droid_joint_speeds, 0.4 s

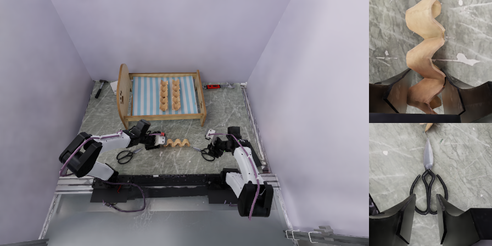R joints -1 52 29 -47 -40 -59, 167 -221 71, 27 64 -72, 91 -41 -2, 32. L joints -35 83 32 -4 27 49, 220 82 23, 15 -68 -72, -98 -2 -19, 43. Camera -193 -20 974, 51 -5 -86, 0 -100 6

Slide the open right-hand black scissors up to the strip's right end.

[0.05, 0.16, -0.21, 0.41, 0.02, 0.06, 0.64, 0.00, 0.00, 0.00, 0.00, -0.02, 0.00, 0.54]
